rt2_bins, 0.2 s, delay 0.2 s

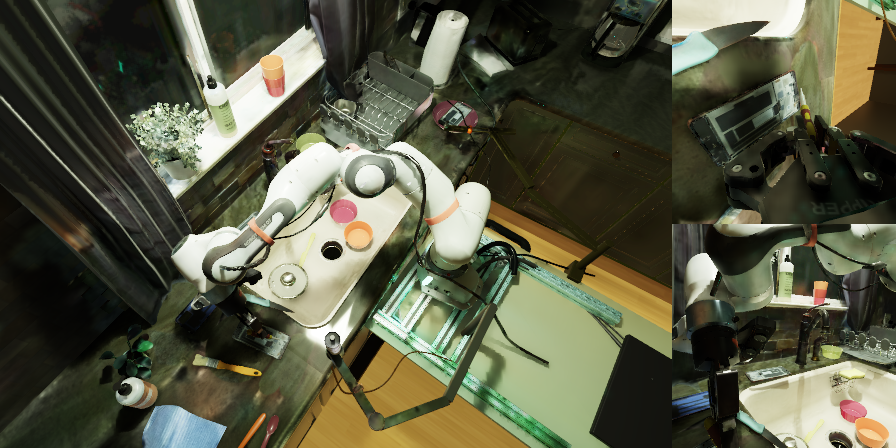R 546 -293 83, 2 66 -75, 4 75 66, 19. Camera 652 64 1182, -41 -32 -85, -62 79 0

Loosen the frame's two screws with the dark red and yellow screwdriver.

0 123 136 124 132 149 110 255
